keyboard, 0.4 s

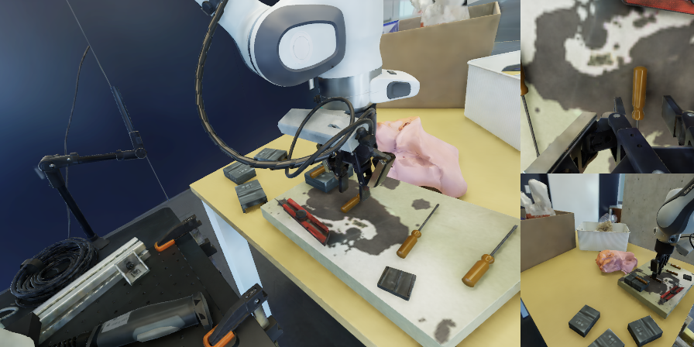R 112 299 394, 0 100 0, -60 0 80, 40. Camera 377, -11 49 86, 97 22 0

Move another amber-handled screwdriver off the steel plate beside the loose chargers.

> f11
